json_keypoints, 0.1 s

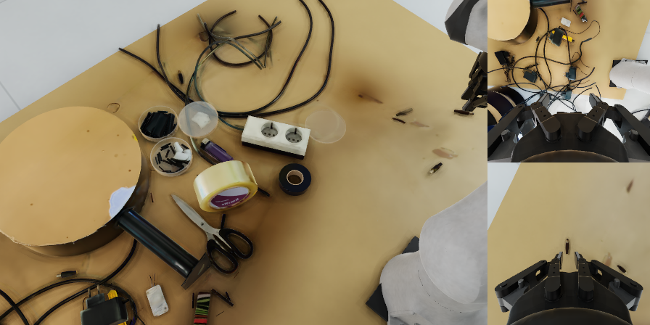R 136 -729 57, -1 0 -100, -52 85 1, 26. L 329 319 312, 0 0 -100, -100 -1 0, 85. Camera 151 0 750, 32 -35 -88, -74 -67 -1
{"right": {"points": [136.6, -728.9, 176.6, 147.8, -748.2, 56.4, 123.7, -708.9, 56.7]}, "left": {"points": [328.8, 318.5, 431.5, 276.2, 318.3, 311.5, 381.2, 319.0, 311.5]}}

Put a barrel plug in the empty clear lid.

{"right": {"points": [134.2, -732.1, 171.7, 145.0, -751.7, 51.6, 121.7, -711.9, 51.9]}}
